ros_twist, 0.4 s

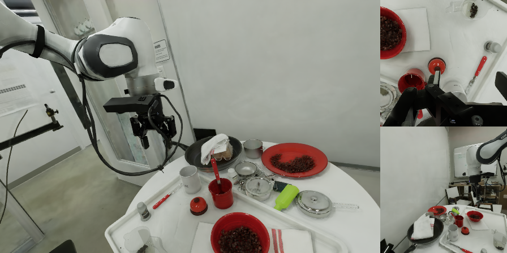R 508 19 330, -12 4 -99, -43 90 9, 71. Camera 297 -453 578, 55 74 -38, 72 -65 -24

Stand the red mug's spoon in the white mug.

twist: {linear: {x: 0.090, y: -0.006, z: -0.074}, angular: {x: 0.00, y: -0.06, z: 0.21}}
gripper: {position: 0.070}
